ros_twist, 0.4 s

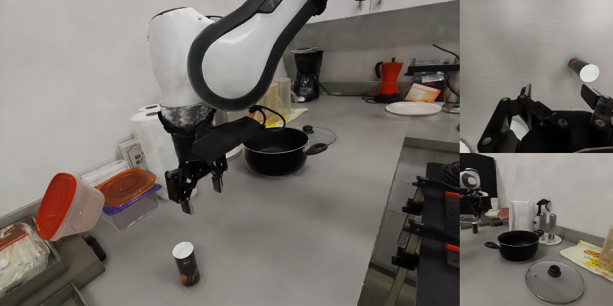R 559 353 147, 0 2 -100, 0 100 2, 79. Camera 254 591 437, 60 -67 -44, -77 -62 -12

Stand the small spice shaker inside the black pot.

twist: {linear: {x: -0.010, y: 0.078, z: -0.003}, angular: {x: 0.00, y: 0.00, z: 0.00}}
gripper: {position: 0.079}
